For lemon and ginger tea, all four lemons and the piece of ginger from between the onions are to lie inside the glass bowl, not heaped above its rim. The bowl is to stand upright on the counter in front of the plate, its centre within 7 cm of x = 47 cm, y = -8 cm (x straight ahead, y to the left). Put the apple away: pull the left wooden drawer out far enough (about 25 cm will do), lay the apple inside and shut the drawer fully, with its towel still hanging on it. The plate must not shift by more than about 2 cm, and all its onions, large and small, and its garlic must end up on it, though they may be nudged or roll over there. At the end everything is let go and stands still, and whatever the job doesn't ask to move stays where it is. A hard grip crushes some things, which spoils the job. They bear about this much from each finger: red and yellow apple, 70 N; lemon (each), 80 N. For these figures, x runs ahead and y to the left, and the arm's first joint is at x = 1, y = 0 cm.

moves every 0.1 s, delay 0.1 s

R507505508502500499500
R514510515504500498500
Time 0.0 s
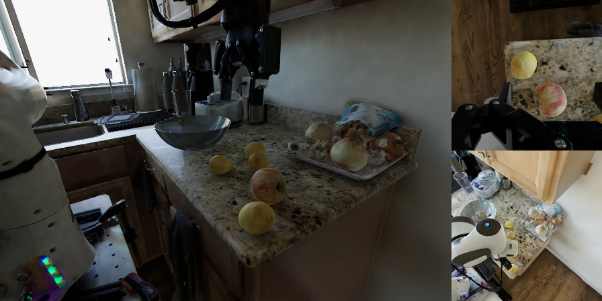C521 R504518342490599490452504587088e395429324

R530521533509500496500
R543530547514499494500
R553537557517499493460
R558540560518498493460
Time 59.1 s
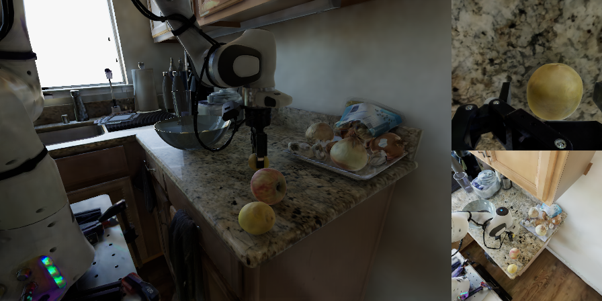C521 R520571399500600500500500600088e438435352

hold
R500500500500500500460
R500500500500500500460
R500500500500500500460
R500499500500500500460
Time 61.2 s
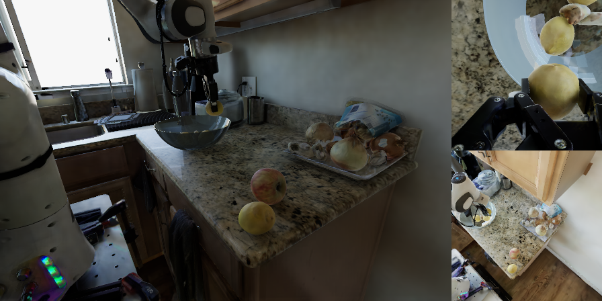C521 R482537449508599512475490596052e416429349

R445530566505492499490
R451546563504493499490
R463559550503494499490
R474566539503496500490
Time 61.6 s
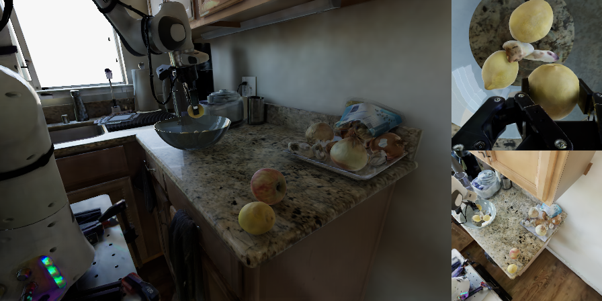C521 R465547466510598517467487594052e419431356

R487556526
R495544516
R500524509
R502510506
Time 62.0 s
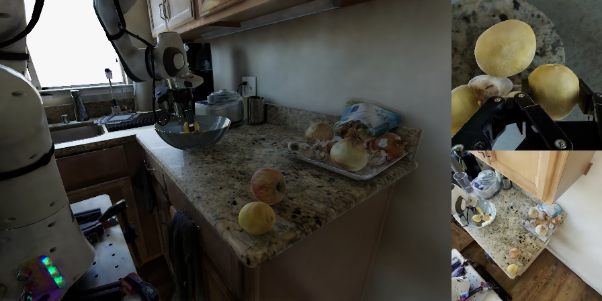C521 R461562471509598519465485592052e425435365

R503501505500501500519
R502498504500501500519
R502498504500501500519
R501498503500501500513
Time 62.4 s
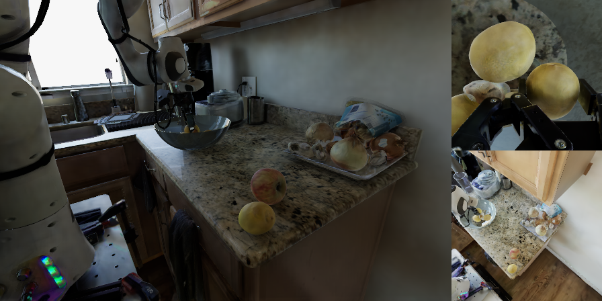C521 R461564472509598519465485592061e427436366

R501499502
hold
hold
hold
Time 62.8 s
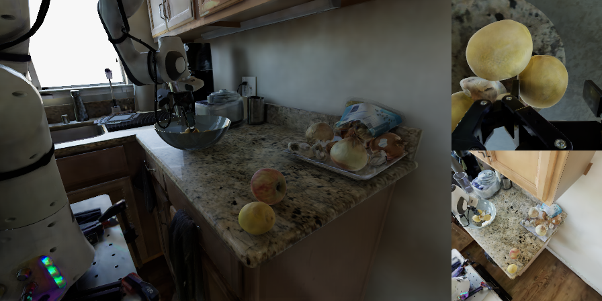C521 R461563472509598519466485593070e427436366

hold
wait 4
R500488494
R500476489
R505459468499499500500
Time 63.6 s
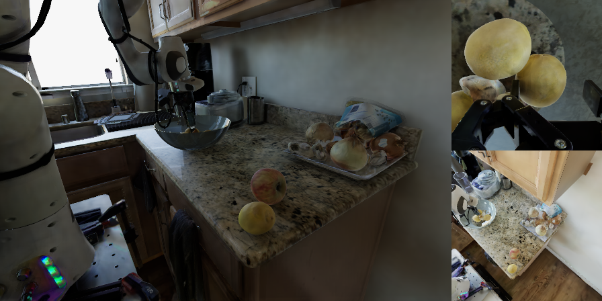C521 R462563473509598519466485593070e425435365

R510444447498499501500
R518445422498498501518
R523452404498498500518
R525469393497498500516
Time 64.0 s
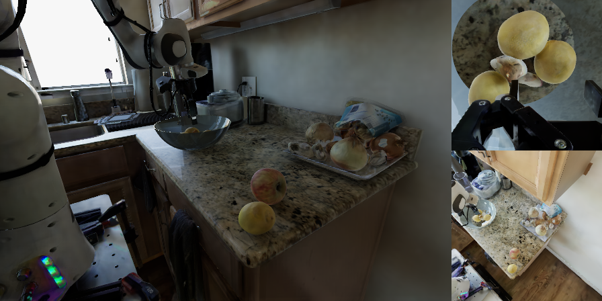C521 R466551462507598517467486593077e419431357

R525482389497498500507
R524494390497498500500
R523500393497498501500
R523504395497498501500
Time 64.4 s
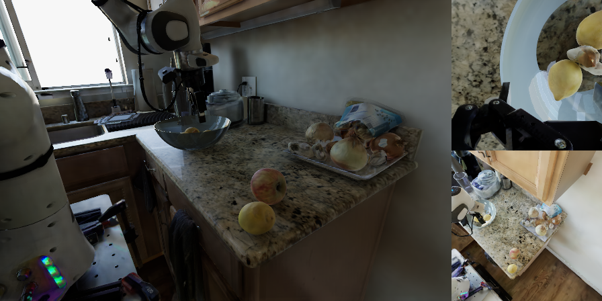C521 R476545433506599512467491594088e408427341

R523505398498498501500
R523506400498498501500
R524506400497497501500
R525507401497497501500
